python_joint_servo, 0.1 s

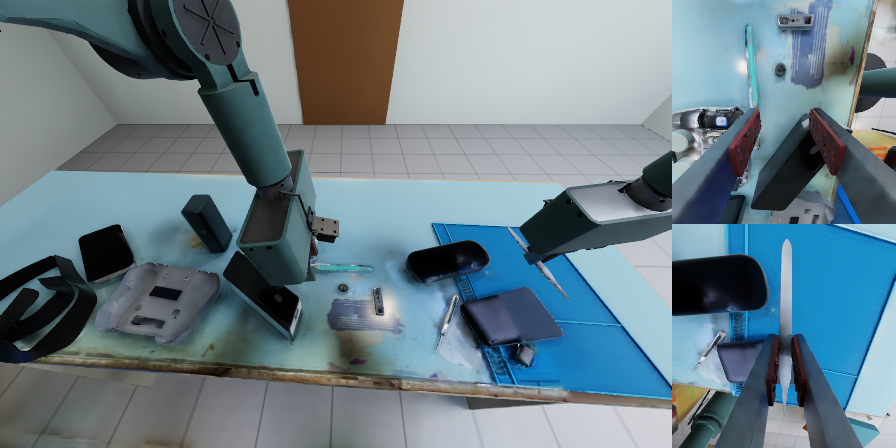R joints 98 80 98 91 -16 44 1, 660 -304 100, 14 2 -99, 16 -99 0, 9. L joints -108 107 67 -81 -13 -66 -113, 648 48 102, -4 -15 -99, -100 1 4, 37. Base. Camera 466 1 403, 65 2 -76, 1 -100 -2
right.servo_j([1.710, 1.398, 1.706, 1.596, -0.282, 0.770, 0.019])
right.gripper.move(0.009)
left.servo_j([-1.880, 1.863, 1.169, -1.406, -0.223, -1.146, -1.966])
left.gripper.move(0.037)
base.move(0.000, 0.000, 0.000)

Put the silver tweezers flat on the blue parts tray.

right.servo_j([1.683, 1.334, 1.644, 1.544, -0.287, 0.780, -0.011])
right.gripper.move(0.000)
left.servo_j([-1.812, 1.932, 1.119, -1.281, -0.187, -1.154, -1.847])
left.gripper.move(0.036)
base.move(0.000, 0.000, -0.001)
